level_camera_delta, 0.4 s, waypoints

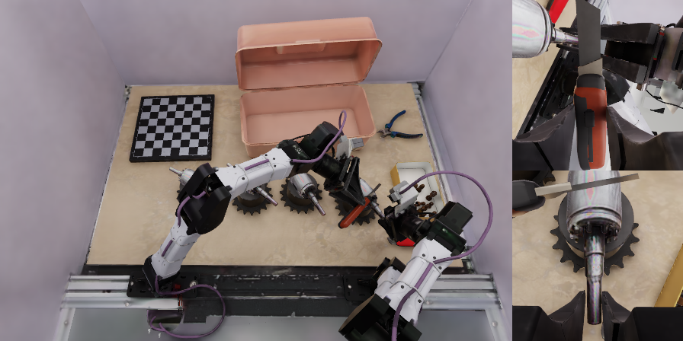R 334 879 310, -37 62 69, 87 -3 50, 16. L 245 803 336, 84 43 -35, 36 -90 -25, 31. Camera 977, -2 88 47, 100 3 0

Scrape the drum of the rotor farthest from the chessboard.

R500500500500500500484 L500486501502499498469
